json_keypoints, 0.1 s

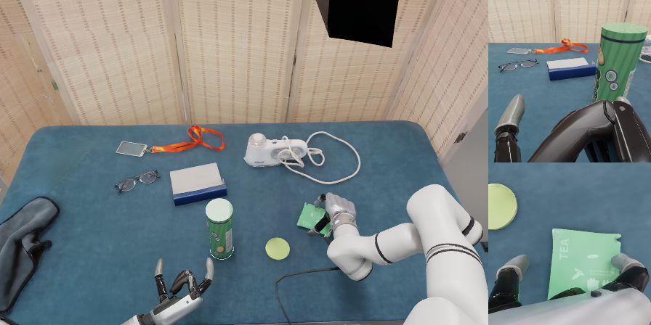R 468 -219 30, 11 41 -91, 94 -34 -4, 92, tips 13 73 141, 7 152 156, -7 76 90, -25 81 80, -43 81 72. L 294 131 148, 98 -1 -18, -1 -100 0, 94, tips 17 68 142, 28 151 151, 30 76 89, 42 82 72, 60 82 66. Camera -81 24 937, 65 -4 -76, -4 -100 2
{"right": {"points": [455.2, -268.3, 138.8, 416.1, -200.0, 32.3, 520.9, -238.4, 27.8], "thumb": [13.1, 73.1, 140.8], "index": [6.6, 152.4, 156.4], "middle": [-6.8, 76.3, 89.5], "ring": [-25.2, 81.1, 80.3], "little": [-42.7, 81.2, 71.9]}, "left": {"points": [176.2, 132.5, 169.3, 293.5, 73.9, 148.0, 295.0, 187.7, 147.6], "thumb": [17.0, 68.4, 142.4], "index": [28.4, 150.5, 151.0], "middle": [30.1, 76.1, 88.7], "ring": [41.6, 82.0, 71.7], "little": [59.7, 81.7, 65.8]}}

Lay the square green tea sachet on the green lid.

{"right": {"points": [466.8, -272.5, 138.2, 431.2, -200.4, 31.5, 538.3, -249.1, 27.7], "index": [6.6, 152.2, 156.5]}, "left": {"points": [176.4, 132.5, 169.3, 293.7, 72.0, 148.1, 295.2, 189.9, 147.7], "thumb": [17.0, 68.5, 142.3], "index": [28.4, 150.4, 151.0]}}
